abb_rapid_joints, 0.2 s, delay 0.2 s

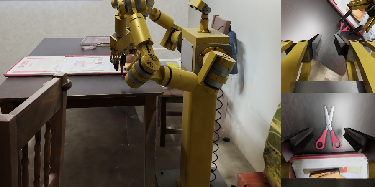R joints 28 106 3 -26 109 106 -23, 352 -1 37, 2 13 -99, 100 -10 1, 73. L joints -23 59 -30 -78 -115 97 -28, 412 168 127, 1 -62 -79, -77 -51 39, 31. Camera 467 1715 542, -10 -93 -34, -99 10 0
T_ROB_R: MoveAbsJ [28.0,106.2,3.0,-25.7,109.0,105.6,-22.5], vmax, fine, tool0;
T_ROB_R: g_MoveTo 73.1;
T_ROB_L: MoveAbsJ [-22.9,58.5,-29.8,-78.1,-115.0,97.5,-28.0], vmax, fine, tool0;
T_ROB_L: g_MoveTo 30.5;

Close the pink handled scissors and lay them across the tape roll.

T_ROB_R: MoveAbsJ [27.8,105.9,3.0,-26.3,109.1,105.3,-22.0], vmax, fine, tool0;
T_ROB_R: g_MoveTo 62.8;
T_ROB_L: g_MoveTo 32.2;
